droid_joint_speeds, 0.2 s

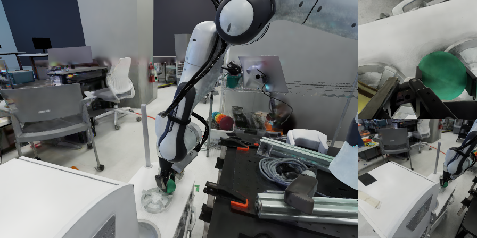R joints -5 71 -1 -97 4 168 1, 563 -64 45, -1 0 -100, 17 98 0, 54. Camera 281 512 627, 35 -86 -38, -93 -38 0

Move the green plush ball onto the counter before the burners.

[-0.08, -0.35, 0.03, -0.38, -0.02, 0.02, -0.08, 0.84]
